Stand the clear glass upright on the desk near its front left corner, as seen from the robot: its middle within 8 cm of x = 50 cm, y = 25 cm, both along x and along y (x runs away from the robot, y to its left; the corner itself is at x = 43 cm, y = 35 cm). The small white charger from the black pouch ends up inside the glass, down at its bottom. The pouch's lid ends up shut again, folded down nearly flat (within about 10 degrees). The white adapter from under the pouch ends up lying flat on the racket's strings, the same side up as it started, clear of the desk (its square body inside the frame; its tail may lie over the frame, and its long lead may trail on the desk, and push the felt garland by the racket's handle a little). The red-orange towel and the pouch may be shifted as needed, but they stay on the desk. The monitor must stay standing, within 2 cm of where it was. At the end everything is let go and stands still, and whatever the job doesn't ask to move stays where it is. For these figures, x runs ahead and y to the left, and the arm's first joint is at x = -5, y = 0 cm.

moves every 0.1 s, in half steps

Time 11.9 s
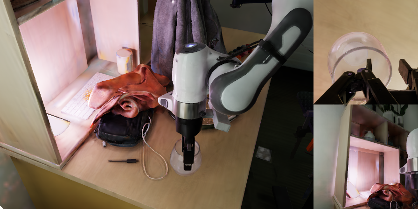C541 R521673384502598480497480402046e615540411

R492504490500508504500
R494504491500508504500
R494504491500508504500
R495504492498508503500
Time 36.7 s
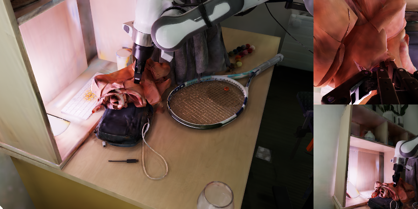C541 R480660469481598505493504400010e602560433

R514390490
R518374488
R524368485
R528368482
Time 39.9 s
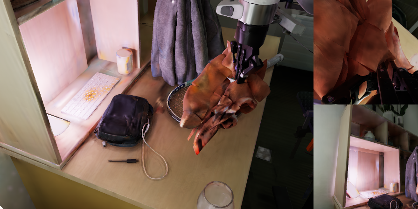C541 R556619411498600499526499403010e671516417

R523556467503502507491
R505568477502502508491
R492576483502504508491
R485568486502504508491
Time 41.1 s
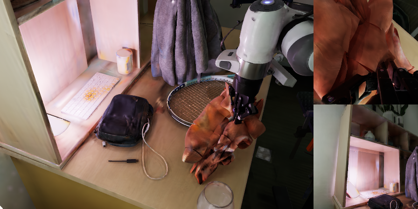C541 R558652406498600499526499403010e654518416

R462560478503502507491
R462552478503502507491
R460548477503500507491
R460540477503500507491
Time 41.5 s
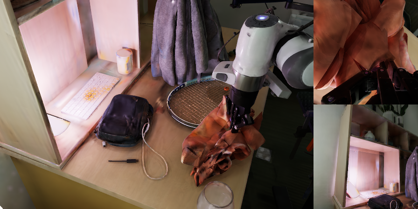C541 R557660405498600499525500403010e647520415

R461536480501500506491
R463532481500502507491
R464528482500502507491
R466526483500502507491
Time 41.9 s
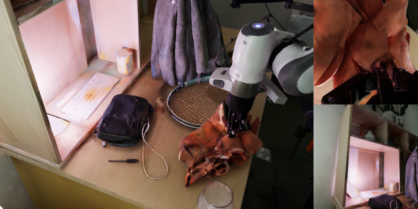C541 R555664405498600499526500403010e643522415

R467524481501502506491
R467524481501502506491
R467524481502502508491
R469520482502502508491
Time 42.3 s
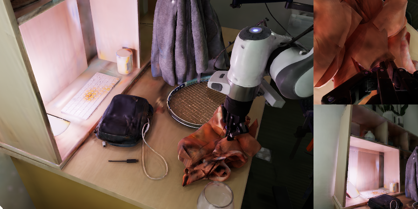C541 R554666404498600499525500403010e641523415

R473514483503500507491
R475510484501500506491
R474506485501500506491
R474506485500502507491
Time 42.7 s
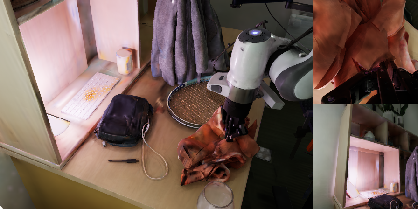C541 R554667404498600499526500403010e640523414

R475506487500502507491
R480506487
R487506491
R492502495
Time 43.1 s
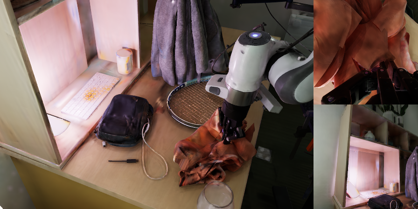C541 R552668402495600500525501403010e638524414

R496500500
hold
R501498503
R502498504
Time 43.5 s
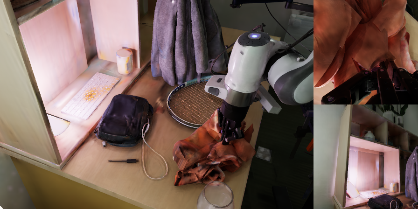C541 R551668402495600500525501403010e637524414

R502498504
R502498504
R502498504
R503498502
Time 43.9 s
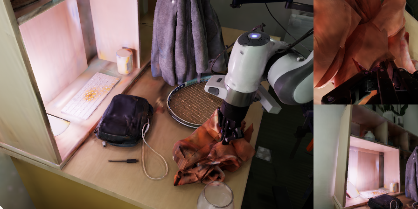C541 R551668402495600500525501403010e637524414

hold
hold
hold
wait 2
R503498499501500498540
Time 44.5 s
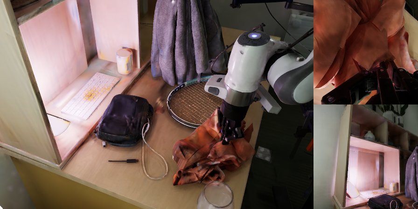C541 R551668402495600500525501403010e637524414

R503498499501500498540
R503498499501500498540
R503498499500500500540
R503500499501500498539
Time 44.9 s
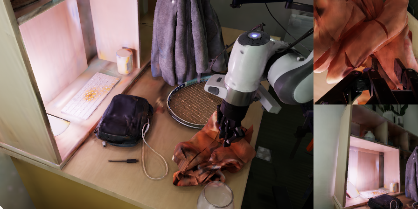C541 R550668402494600500525501403031e638524414

R504500500501500498530
R504500500501500498521
R504500500499500497512
R504500500
